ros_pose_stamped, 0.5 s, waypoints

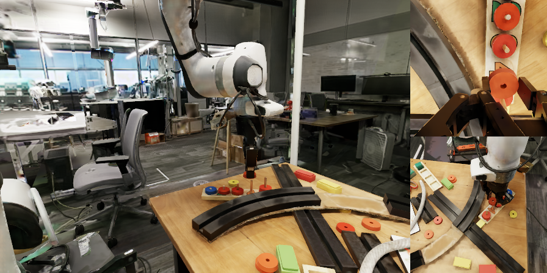R 566 110 87, 0 -1 -100, 72 70 -1, 36. Camera 83 -277 338, 62 75 -23, 77 -64 -3
pose: {position: {x: 0.5664, y: 0.1104, z: 0.0866}, orientation: {x: 0.390, y: 0.921, z: -0.005, w: 0.000}}
gripper: {position: 0.0358}

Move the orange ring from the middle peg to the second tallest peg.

pose: {position: {x: 0.5772, y: 0.1118, z: 0.0754}, orientation: {x: 0.381, y: 0.924, z: 0.001, w: -0.002}}
gripper: {position: 0.0248}
